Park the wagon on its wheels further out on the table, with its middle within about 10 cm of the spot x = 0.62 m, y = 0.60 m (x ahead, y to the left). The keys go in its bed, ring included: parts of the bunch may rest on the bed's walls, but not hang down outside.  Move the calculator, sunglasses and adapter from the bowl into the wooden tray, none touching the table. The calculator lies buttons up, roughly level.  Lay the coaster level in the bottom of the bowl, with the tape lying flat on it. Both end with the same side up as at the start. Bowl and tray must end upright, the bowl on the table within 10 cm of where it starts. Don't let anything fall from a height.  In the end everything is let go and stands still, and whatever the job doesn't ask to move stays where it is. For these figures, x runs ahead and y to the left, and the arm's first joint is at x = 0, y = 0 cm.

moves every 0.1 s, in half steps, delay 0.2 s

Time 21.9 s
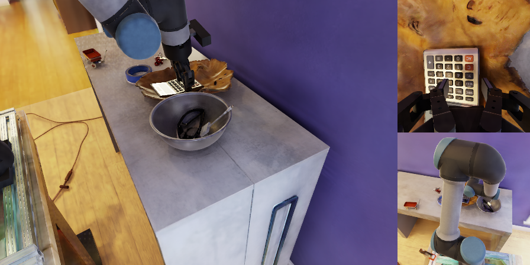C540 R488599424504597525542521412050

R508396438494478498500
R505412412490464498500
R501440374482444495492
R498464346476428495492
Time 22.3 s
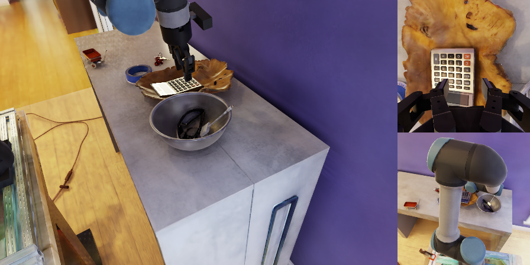C540 R488588420503597524545520413050

R492480324472418493488
R489492311470410493488
R487498305470406495491
R487500303468404495492
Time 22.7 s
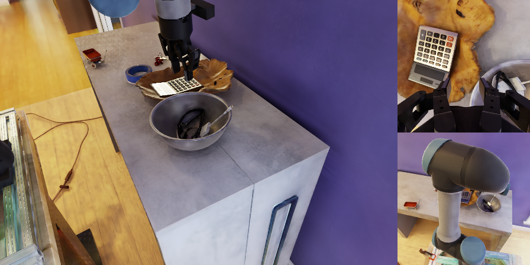C540 R489582406501599517564513424043

R489502350476428497495
R492502398484450497500
R494502440490472500500
R495502470496486500500
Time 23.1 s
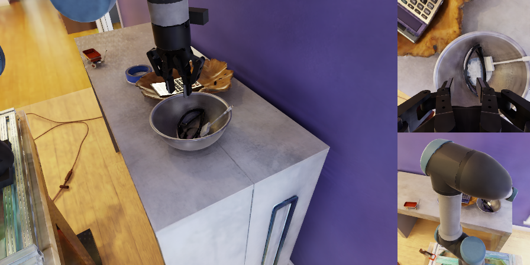C540 R488581382500600503590502456034

R497502484498494500500
R498500492
R500500496
hold
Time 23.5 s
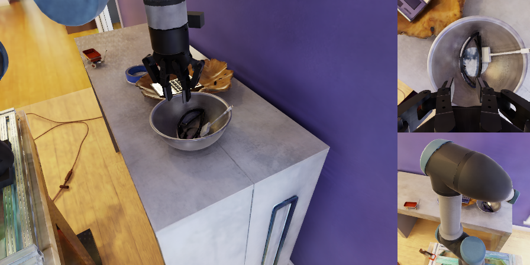C540 R487581376500600501594500465034

hold
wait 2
R501526518500504500500
R501552532
R503580540500506500500
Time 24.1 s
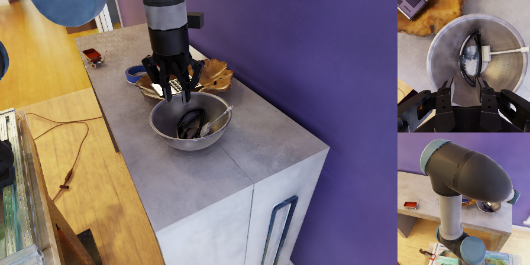C540 R487581376500600500594500465034

R500598544500506500500
R499608536
R497610524
R497594516
